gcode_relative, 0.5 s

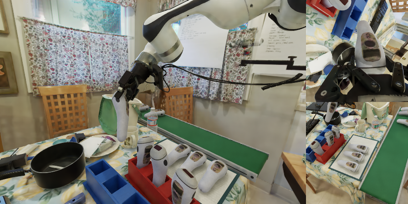R 788 71 319, 22 65 -73, -21 76 62, 69. Camera 456 521 471, 39 -88 -27, -91 -41 4

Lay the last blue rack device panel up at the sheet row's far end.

G91 G1 X-37.5 Y-107.6 Z-16.1 A4.8 B26.5 C-26.6 S28.9
